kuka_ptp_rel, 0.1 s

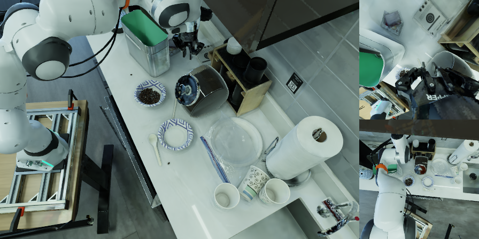R joints 19 27 10 -85 -6 114 149, 627 317 188, 3 3 -100, 87 -50 1, 25. Camera 544 -410 988, 3 46 -89, 100 -6 0

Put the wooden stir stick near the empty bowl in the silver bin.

PTP_REL {A1 1.75, A2 2.53, A3 -0.58, A4 2.98, A5 -2.14, A6 -2.50, A7 -0.27}
GRIP(24.0)
